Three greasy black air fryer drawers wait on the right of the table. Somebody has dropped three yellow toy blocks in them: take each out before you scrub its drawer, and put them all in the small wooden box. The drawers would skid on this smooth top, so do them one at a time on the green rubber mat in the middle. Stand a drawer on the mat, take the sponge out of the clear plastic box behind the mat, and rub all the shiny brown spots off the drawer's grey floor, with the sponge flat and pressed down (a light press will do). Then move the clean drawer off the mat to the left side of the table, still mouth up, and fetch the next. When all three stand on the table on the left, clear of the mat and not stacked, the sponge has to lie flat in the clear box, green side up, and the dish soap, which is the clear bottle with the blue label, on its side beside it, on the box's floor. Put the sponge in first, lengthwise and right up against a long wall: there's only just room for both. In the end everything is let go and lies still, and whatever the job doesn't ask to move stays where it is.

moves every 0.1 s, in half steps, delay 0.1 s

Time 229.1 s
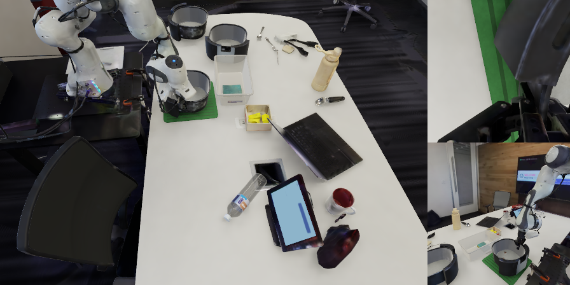C557 R463764480502599516506483598006e418599466

R488508507
R488504507501496502530
R488500507500496503530
R486500508500496503528
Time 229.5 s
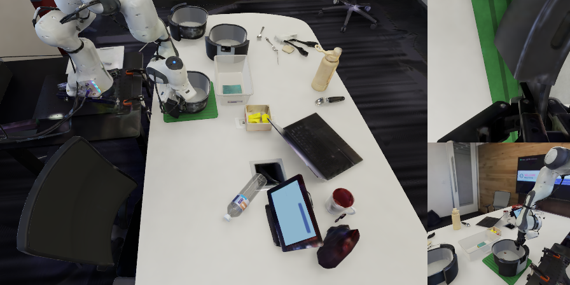C557 R463766480502599516506483598012e419600466

R482502509500496503519
R479504509501496504510
R479504506
R483504501
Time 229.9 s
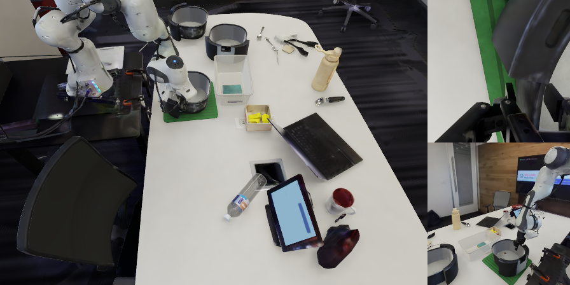C557 R463765481502599516505484599036e419600466

R487502500
R493500498
R498500497
hold
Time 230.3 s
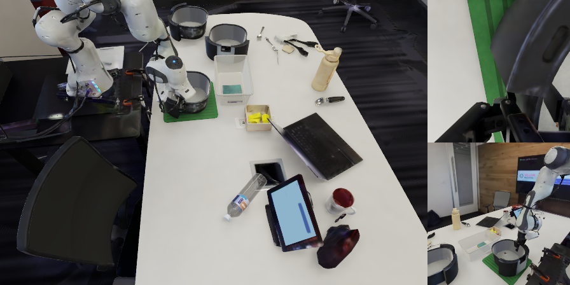C557 R461766481501599517504483599036e419600466

hold
hold
R501472494
R503448490
R501406484
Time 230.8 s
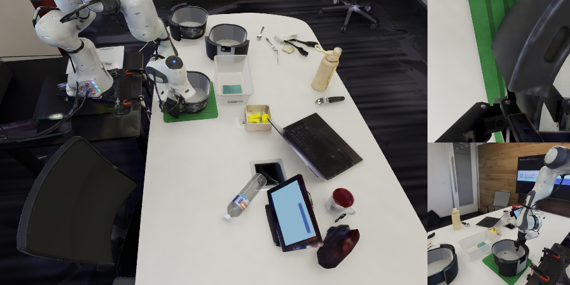C557 R462765481500599517504483599036e418599467

R498372481
R497364490
R498368497
R517402519499502498507
